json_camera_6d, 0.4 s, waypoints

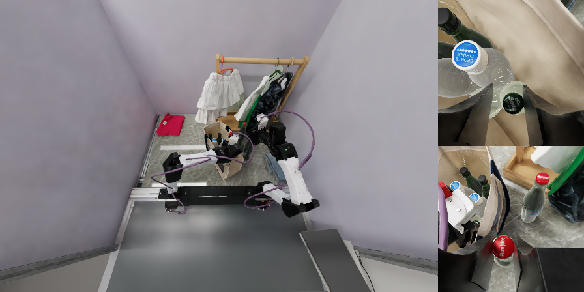R 184 -62 764, -51 -43 75, 84 -43 32, 25. L 62 18 903, 12 -43 89, 97 25 -1, 43. Camera 957, 2 -51 -86
{"right": {"position": [0.184, -0.062, 0.764], "rotation": [-0.180, -0.794, -0.580, 0.843, -0.428, 0.325], "gripper": 0.025}, "left": {"position": [0.062, 0.018, 0.903], "rotation": [0.214, -0.867, -0.451, 0.969, 0.246, -0.012], "gripper": 0.043}}

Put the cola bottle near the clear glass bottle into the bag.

{"right": {"position": [0.186, -0.102, 0.694], "rotation": [-0.122, -0.715, -0.689, 0.867, -0.415, 0.278], "gripper": 0.000}, "left": {"position": [0.068, -0.006, 0.850], "rotation": [0.212, -0.861, -0.462, 0.953, 0.287, -0.098], "gripper": 0.043}}
